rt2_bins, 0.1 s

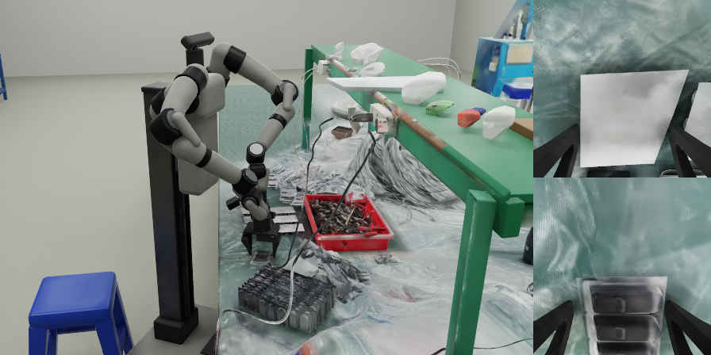R 325 -238 12, -2 8 -100, 99 15 0, 74. L 248 -75 24, 0 1 -100, -50 87 1, 71. Camera 900 -1702 840, -34 88 -34, 93 36 0

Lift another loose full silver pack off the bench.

0 128 128 128 128 128 128 69 128 128 128 128 128 128 51
